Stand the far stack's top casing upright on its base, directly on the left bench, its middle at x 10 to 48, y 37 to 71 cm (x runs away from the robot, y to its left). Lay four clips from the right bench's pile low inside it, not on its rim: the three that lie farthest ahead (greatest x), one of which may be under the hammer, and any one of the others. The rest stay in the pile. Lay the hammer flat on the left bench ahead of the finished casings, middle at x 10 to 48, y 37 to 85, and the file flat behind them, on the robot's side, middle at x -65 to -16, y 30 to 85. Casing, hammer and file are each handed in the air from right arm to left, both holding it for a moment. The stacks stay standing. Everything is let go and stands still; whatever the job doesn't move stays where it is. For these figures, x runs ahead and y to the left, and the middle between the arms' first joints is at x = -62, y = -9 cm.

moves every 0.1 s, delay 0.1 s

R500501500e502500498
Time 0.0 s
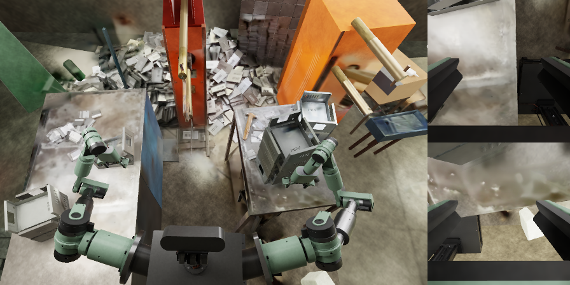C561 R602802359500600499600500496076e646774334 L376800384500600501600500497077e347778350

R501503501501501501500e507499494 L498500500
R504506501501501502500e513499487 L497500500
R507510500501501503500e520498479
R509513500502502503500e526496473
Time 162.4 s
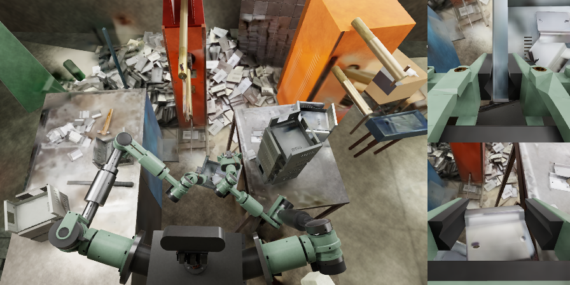C561 R521820411500570572598487513059e574803316 L483824383513589544596500471012e408722379

R485496444498485499500e509510472
R495499477499494500500e504504488
R500501495
hold
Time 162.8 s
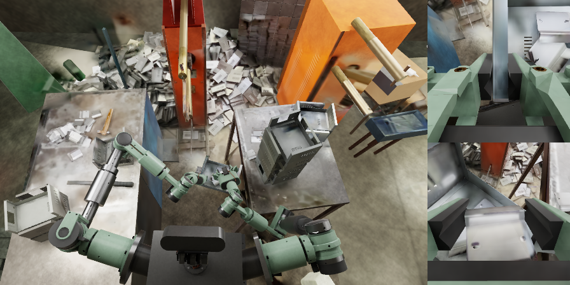C561 R514819391488572569594486532059e577807306 L483824383513589544596500471012e408722379

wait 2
R498505499
R496511497500499500500
R495514496500498500500e512501502
R495513496e513500504
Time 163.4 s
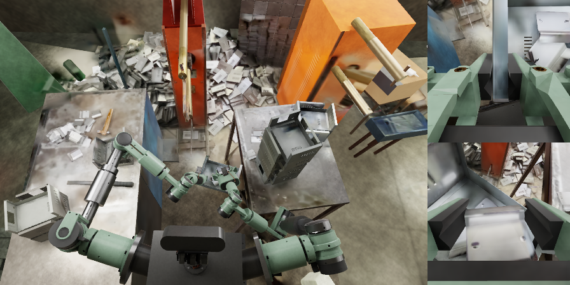C561 R513822391487571569594486532059e578807305 L483824383513589544596500471012e408722379

R496513497500498499500
R496513497
R497510497500498500500
R497511497
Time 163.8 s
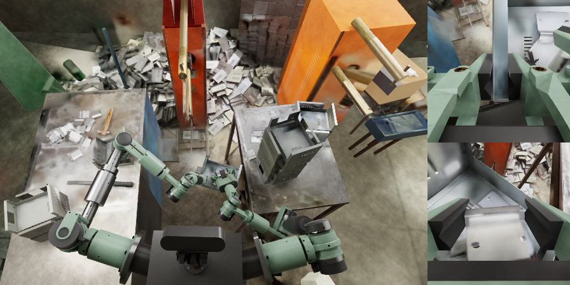C561 R511827390486571569593485534059e581808305 L483824383513589544596500471012e408722379

R496513497500498500500
R496513496500497499500
R496513497500497499500
R497509498
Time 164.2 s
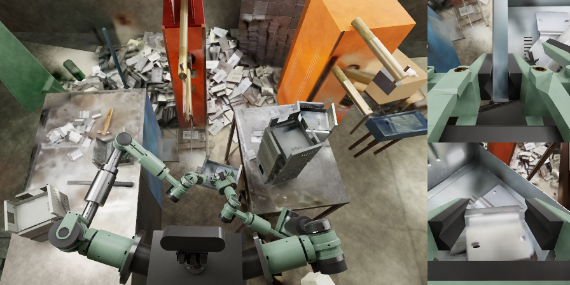C561 R510831389484571568591485538059e584808303 L483824383513589544596500471012e408722379

R499504499500499500514
R500501500500500500511
R500500500500500500509e499501496
hold
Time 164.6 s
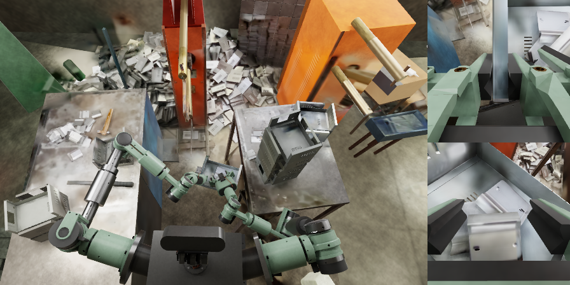C561 R509833388483571568591484539067e585809303 L483824383513589544596500471012e408722379

hold
hold
hold
R504489503500503501500
R509477506500505501500
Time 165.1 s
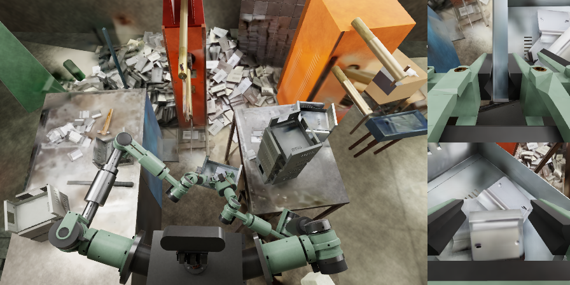C561 R509833388483572568591485538068e584808303 L483824383513589544596500471012e408722379

R512466509500505500500
R513459510500505500500
R507474507500503501500
R501493502
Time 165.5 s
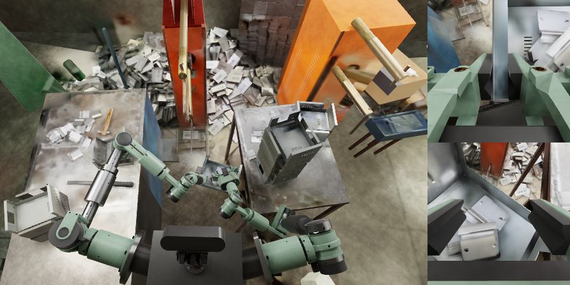C561 R514820392488571569594485532068e579807307 L483824383513589544596500471012e408722379

hold
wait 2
R507486510503506503500e497498504
R524456529510520509500e491495513
R536432538516528514500e487491520
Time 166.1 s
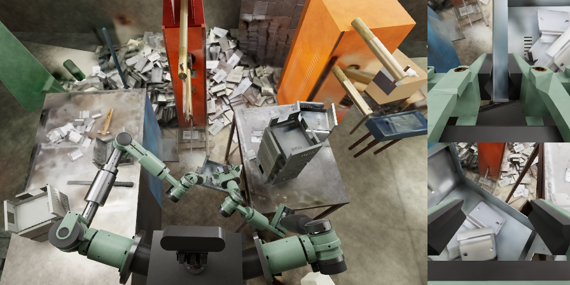C561 R517814395491568572596488523068e577806309 L483824383513589544596500471012e408722379

R530442528514522512500e489492517
R514474511506509506500e495496508
R502495502
hold
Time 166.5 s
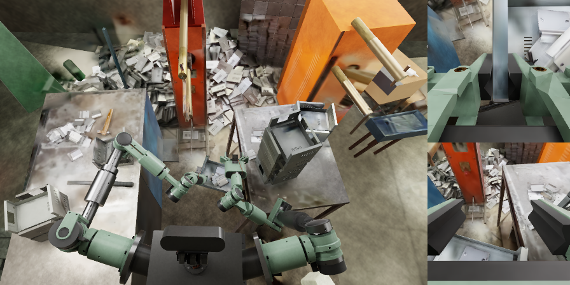C561 R527796404502556583600499498068e574804314 L483824383513589544596500471012e407722379

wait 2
L495499502e494501501
L482496508497499500490e476503504
L465493517495497500490e453507506
L447490524494495500490e432510505
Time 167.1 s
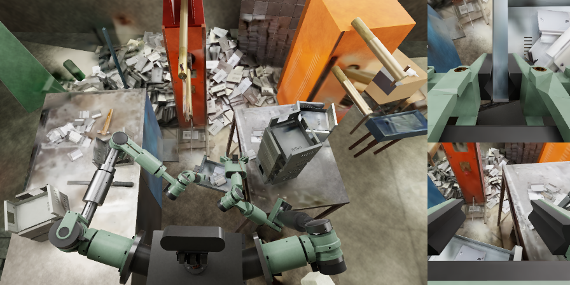C561 R527796404502556583600500498068e574804314 L479823385513590541596499471012e399723380

L430487528494495500490e415511499
L416484529495495500490e403510489
L405483528496494500490e399508478
L399480523497494501490e401503467
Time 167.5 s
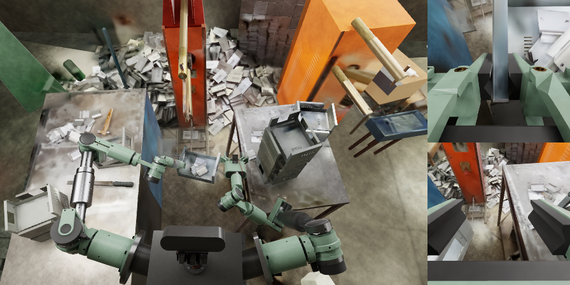C561 R527796404502556583600500498068e574804314 L449817398510593535597498477012e365726378

L399479516499495502490e409499458
L405479509500496503490e421495454
L417480503501497503490e436493456
L436484500501498503490e454492463
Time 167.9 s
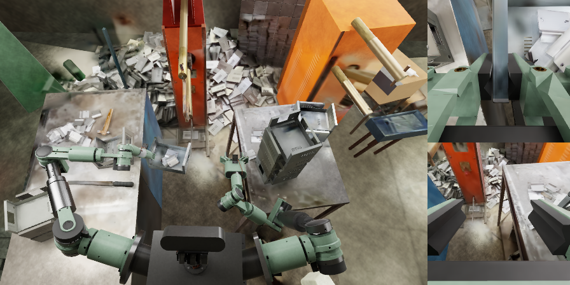C561 R527796404502556583600500498068e574804314 L409808405505594535598501482012e330726364

L461490499e474495477
L485496499e490498491
L498500499
hold
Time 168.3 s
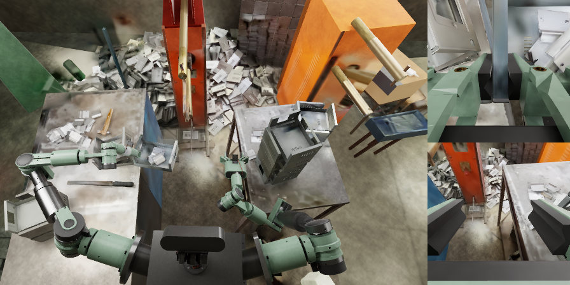C561 R527796404502556583600500498068e574804314 L395804405503593536599504484012e319724355

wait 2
L500501504e502500502
L500503513499499500490e504498504
L500504526498498499490e506495507
L499504539498498497490e508492508
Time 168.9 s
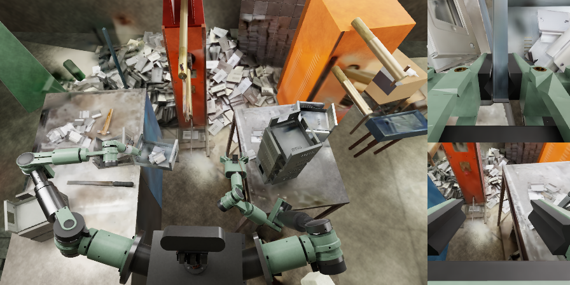C561 R527796404502556583600500498068e574804314 L395805409502594534599503484012e320723356

L496503551499498496490e508490509
L493498560500497495490e510489510
L491492567502495494490e512487511
L487486572505495493490e512486511
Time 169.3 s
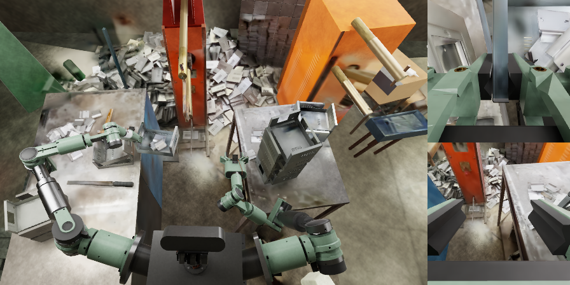C561 R527796404502556583600500498068e574804314 L394806431507594533599497488012e324719360

L482480572507495494490e511486509
L479476567508495494490e511488508
L480475558508496495490e509489507
L483478544507496497490e508491506
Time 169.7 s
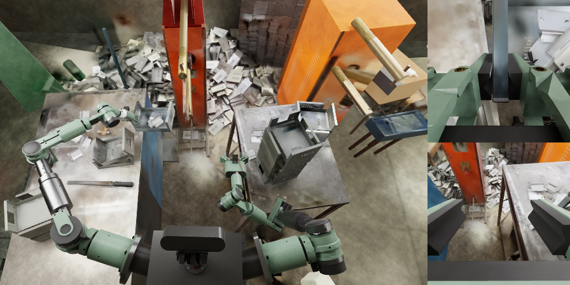C561 R527796404502556583600500498068e574804314 L386798461512589543599490494012e328714364

L489485526504498498490e505495504
L497493510e502498502
L500498502
hold
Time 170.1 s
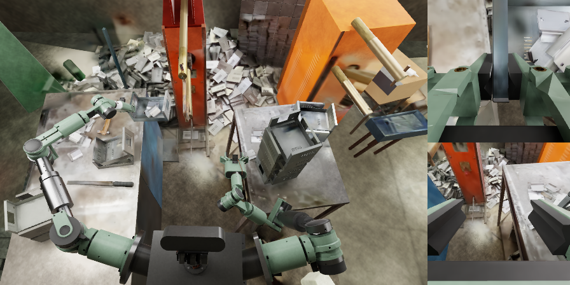C561 R527796404502556583600500498068e574804314 L383793470513587548599487495012e330712365

hold
hold
L497508501499499500490e502501501
L485530502497499500490e505506504
L467555503494499501490e508511506
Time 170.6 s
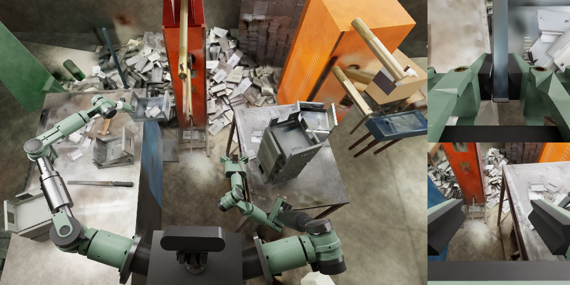C561 R527796404502556583600500498068e574804314 L382796471513587547599487496012e331713365

L450569505494497502490e511516508
L435571508496495504490e513519508
L428562510500495506490e512521507
L428547511503495507490e510520505
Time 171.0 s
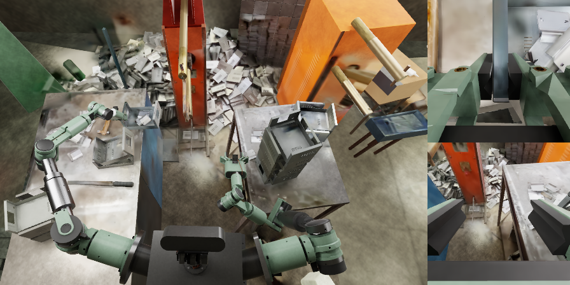C561 R527796404502556583600500498068e574804314 L358823474507590542600492500012e335719368

L438531509503496507490e509516504
L460516506502497504490e506510503
L485506503e502504501
L498501501
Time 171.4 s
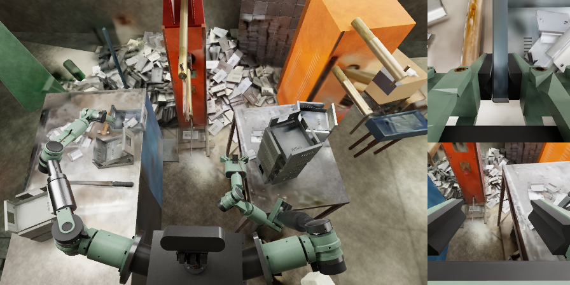C561 R527796404502556583600500498068e574804314 L337834478498589546600500505012e338725370

hold
hold
hold
hold
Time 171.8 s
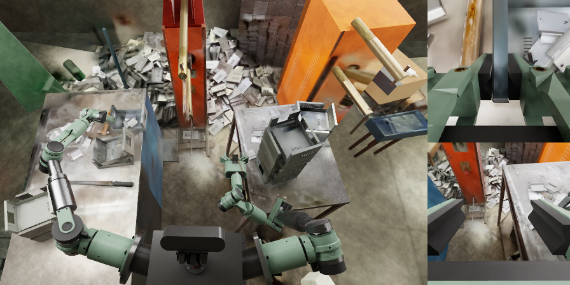C561 R527796404502556583600500498068e574804314 L338835478498589546600500505012e338726370

hold
L500501500
L500502500
L500502500
L500503500
L500503500
L500503499
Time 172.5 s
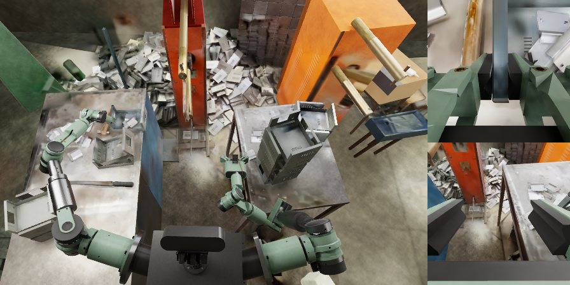C561 R527796404502556583600500498068e574804314 L337835478498589546600500505012e339726370

L500503500
L500503500
L500503500
L500502500
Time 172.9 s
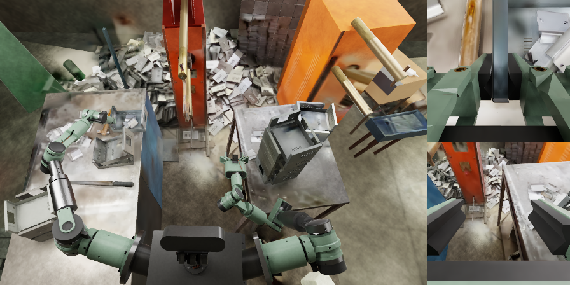C561 R527796404502556583600500498068e574804314 L337836478498589546600500505012e339727370

L500502500501500501490
L500503500
L500502500
L500502500
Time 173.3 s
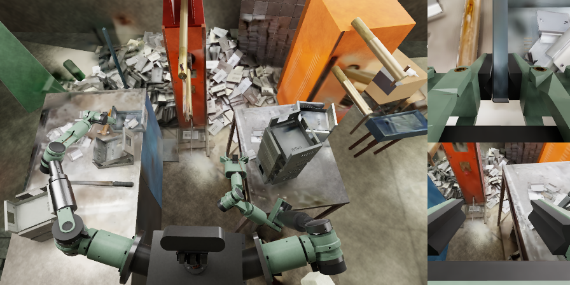C561 R527796404502556583600500498068e574804314 L338837478497588547600500505012e339727370

L500503500
L500503499
L500500500
L500500500
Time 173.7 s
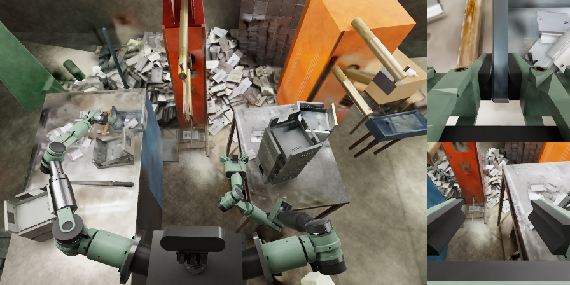C561 R527796404502556583600500498068e574804314 L337838479497588547600500505012e339727370

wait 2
L500502499500500500524
L500503500500500500524
L500486496500500500522
L500471491500500500506
L498459484500501501540
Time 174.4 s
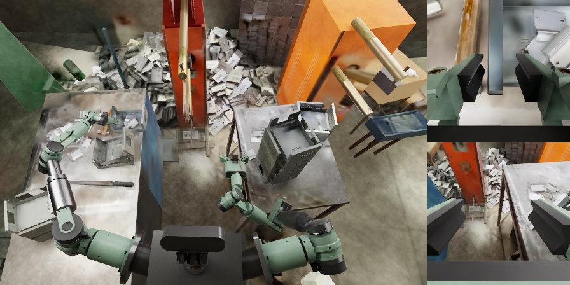C561 R527796404502556583600500498068e574804314 L338835477498588547600499506035e337724369

L499452478500501501540
L498454474500501501530
L498458472501501500511
L498476483
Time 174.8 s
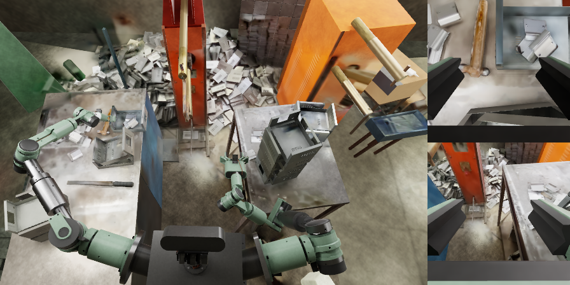C561 R527796404502556583600500498068e574804314 L338816468498588547600499506075e325708361

L499492496
L500500500
hold
hold
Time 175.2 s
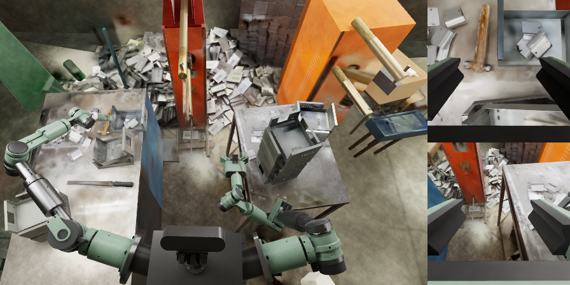C561 R527796404502556583600500498068e574804314 L338811466498588548600499506075e321704357

hold
hold
hold
hold
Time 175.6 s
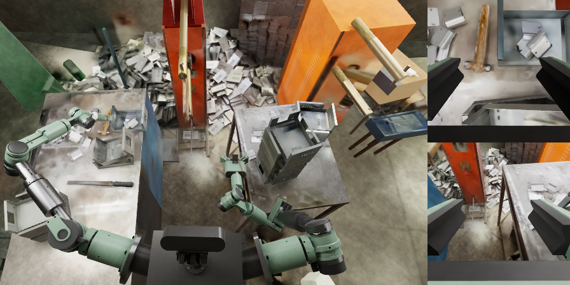C561 R527796404502556583600500498068e574804314 L338811466498588548600499506075e321704357

hold
hold
hold
hold
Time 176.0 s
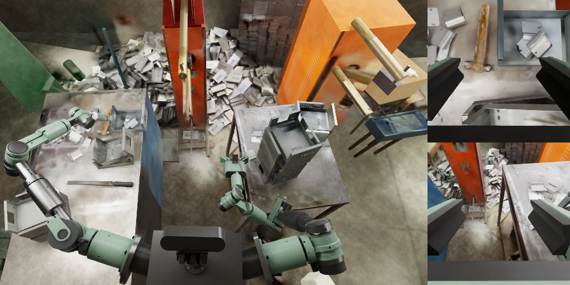C561 R527796404502556583600500498068e574804314 L338811466498588548600499505075e321704357

hold
hold
hold
hold
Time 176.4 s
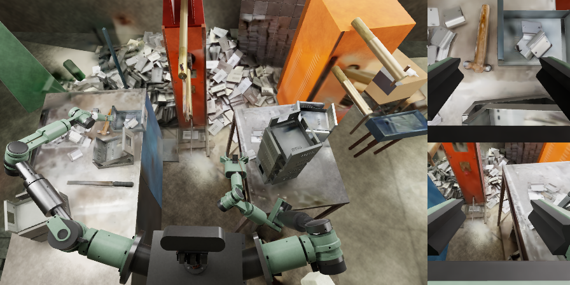C561 R527796404502556583600500498068e574804314 L338811466498588548600499505075e321704357

done
